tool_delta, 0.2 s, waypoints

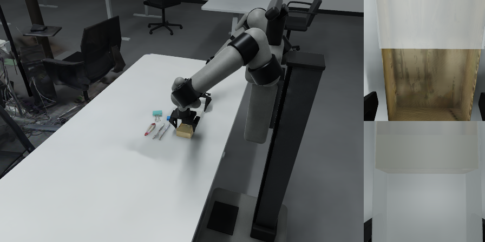R 84 851 1307, -16 87 -47, -95 0 33, 74. L 12 832 1103, 5 99 14, 95 0 -32, 89. Camera 870, 0 58 81, 100 0 0

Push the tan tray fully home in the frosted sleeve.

R497500499500501500494 L480501494500514501501
